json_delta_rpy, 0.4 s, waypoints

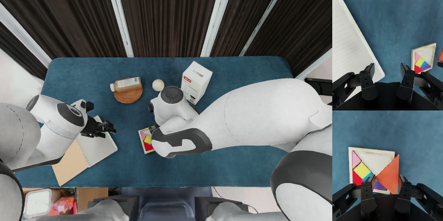R 362 29 59, -5 10 -99, 43 -90 -11, 46. L 342 276 75, -1 -44 -90, 21 -88 43, 54. Camera 123 11 856, 40 0 -92, 2 -100 0

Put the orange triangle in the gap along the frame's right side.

{"right": {"position": {"x": -10.8, "y": 10.7, "z": -18.7}, "rotation": {"roll": 1.9, "pitch": 0.7, "yaw": -5.2}, "grip": 0.42}, "left": {"position": {"x": 0.1, "y": 0.0, "z": 0.0}, "grip": 0.64}}
